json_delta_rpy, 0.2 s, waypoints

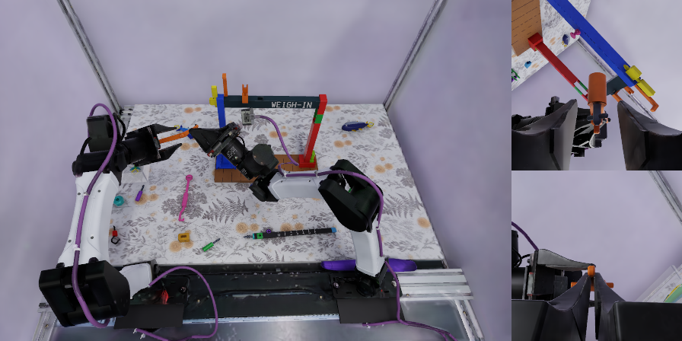R 336 171 317, 57 70 43, 75 -22 -63, 6. L 327 234 296, 72 -45 -53, 67 27 69, 41. Camera -199 42 899, 57 -4 -82, -3 -100 2

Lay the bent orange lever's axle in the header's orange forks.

{"right": {"grip": 0.00}, "left": {"position": {"x": -0.1, "y": 0.5, "z": 2.2}, "rotation": {"roll": 0.1, "pitch": -0.3, "yaw": 0.0}}}
